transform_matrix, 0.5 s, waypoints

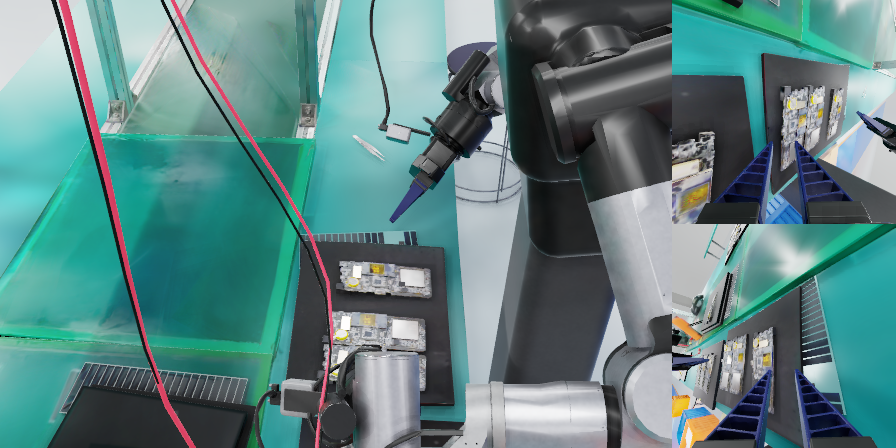R 209 -154 65, 62 56 -54, 5 -72 -69, 29. L 240 225 65, 19 -69 -70, 2 -71 70, 29. Camera 195 886 891, 9 -77 -63, -100 -10 -2
right matrix: 0.780 0.051 0.624 0.209 -0.403 -0.723 0.562 -0.154 0.479 -0.689 -0.543 0.065; gripper: 0.029
left matrix: 0.981 0.017 0.191 0.240 0.146 -0.712 -0.687 0.225 0.124 0.702 -0.701 0.065; gripper: 0.029

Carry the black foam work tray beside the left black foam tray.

right matrix: 0.781 0.052 0.623 0.208 -0.403 -0.719 0.566 -0.157 0.478 -0.693 -0.540 0.071; gripper: 0.030
left matrix: 0.980 0.018 0.196 0.239 0.149 -0.715 -0.683 0.229 0.128 0.699 -0.704 0.072
